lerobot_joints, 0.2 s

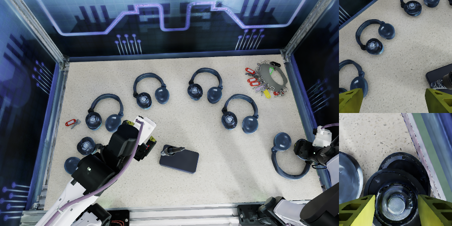R joints -46 83 43 -28 -11 -23, 231 -507 46, 39 -13 -91, -36 -93 -2, 44. L joints -38 62 60 -42 -12 8, 270 138 235, 67 -27 -69, -56 -79 -25, 68. Camera 38 42 917, 40 0 -92, -4 -100 -1
{"right_j1.pos": -46.5, "right_j2.pos": 82.7, "right_j3.pos": 42.7, "right_j4.pos": -27.8, "right_j5.pos": -11.3, "right_j6.pos": -22.5, "right_grip.pos": 47, "left_j1.pos": -38.1, "left_j2.pos": 62.2, "left_j3.pos": 60.2, "left_j4.pos": -42.0, "left_j5.pos": -11.9, "left_j6.pos": 8.2, "left_grip.pos": 73}

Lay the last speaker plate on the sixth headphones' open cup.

{"right_j1.pos": -47.0, "right_j2.pos": 84.0, "right_j3.pos": 42.6, "right_j4.pos": -23.0, "right_j5.pos": -12.3, "right_j6.pos": -23.2, "right_grip.pos": 21, "left_j1.pos": -38.1, "left_j2.pos": 62.2, "left_j3.pos": 60.2, "left_j4.pos": -42.0, "left_j5.pos": -11.9, "left_j6.pos": 8.2, "left_grip.pos": 74}
